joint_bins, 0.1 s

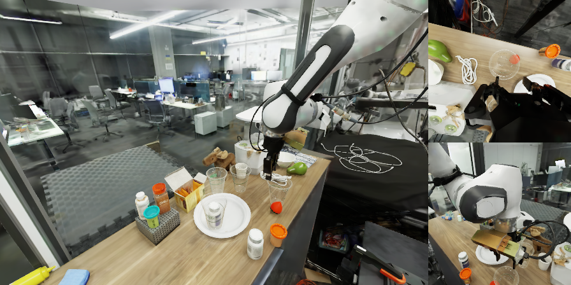R joints -25 20 6 -128 -5 148 -28, 514 -179 146, -1 -2 -100, -21 98 -1, 62. Camera 267 383 541, 64 -66 -40, -73 -68 -5

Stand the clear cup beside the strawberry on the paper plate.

127 129 127 127 128 129 126 193
